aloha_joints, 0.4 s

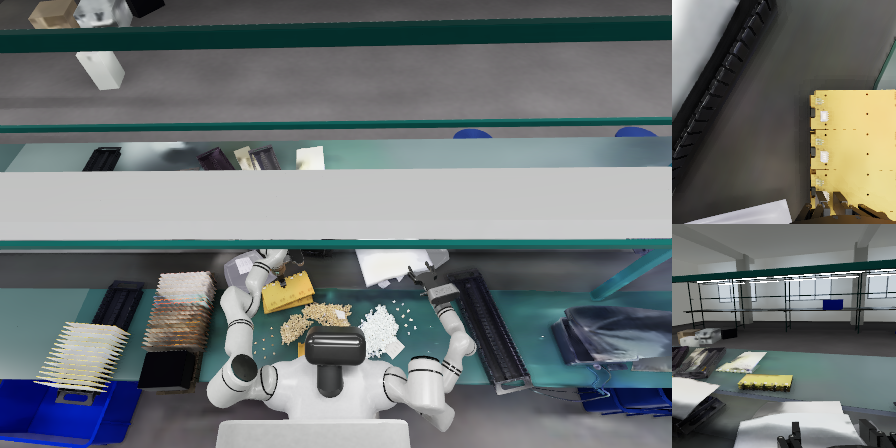R joints -9 122 -57 -105 -103 -59 119, 428 -315 212, 93 27 -25, 28 -96 0, 64. L joints -64 -100 96 38 139 88 -131, 441 232 50, 5 6 -100, -92 -39 -7, 13. Camera -126 -41 1346, 55 3 -83, 2 -100 -3
[-1.113, -1.750, 1.684, 0.670, 2.427, 1.542, -2.292, 0.20, -0.158, 2.124, -0.986, -1.832, -1.803, -1.038, 2.070, 1.00]

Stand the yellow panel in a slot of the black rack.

[-1.113, -1.755, 1.684, 0.656, 2.428, 1.526, -2.289, 0.20, -0.158, 2.124, -0.986, -1.832, -1.803, -1.038, 2.070, 1.00]
